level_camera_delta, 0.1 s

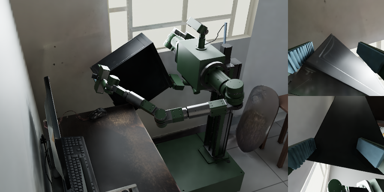R 146 1211 1975, -92 -27 -30, 28 10 -95, 86. L -292 960 1663, -34 13 93, 32 -91 24, 86. Camera 1201, 0 56 83, 100 0 0

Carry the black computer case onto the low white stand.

R504508499501501500499 L505510504501500500500
